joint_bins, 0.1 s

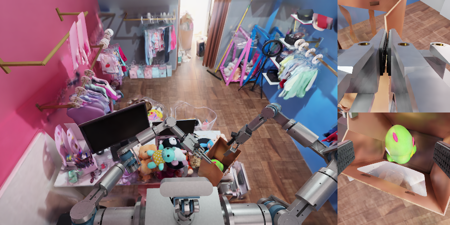R joints 33 42 -21 -86 129 86 -25, 387 -314 349, -4 35 -94, 86 -47 -21, 86. L joints -152 -108 153 -51 -102 73 70, 342 -207 294, -48 -71 -51, -83 56 0, 2. Camera -122 48 1290, 66 -1 -75, -2 -100 -1

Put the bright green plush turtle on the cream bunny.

126 131 120 127 130 119 122 233 128 128 128 128 128 128 128 0
